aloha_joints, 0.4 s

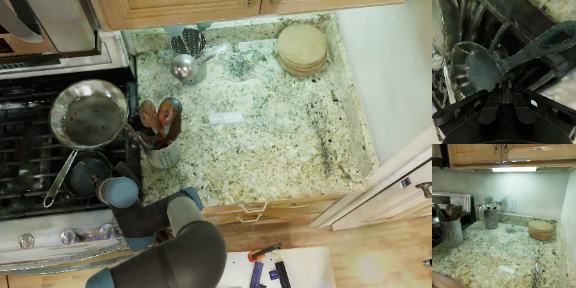R joints -162 -66 127 -177 -72 72, 462 373 57, 30 42 -86, -68 -53 -50, 7. Camera 101 50 1227, 38 -4 -93, -12 -99 0
[-2.822, -1.153, 2.218, -3.089, -1.265, 1.261, 0.08]

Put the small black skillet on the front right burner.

[-2.820, -1.150, 2.218, -3.092, -1.268, 1.263, 0.26]
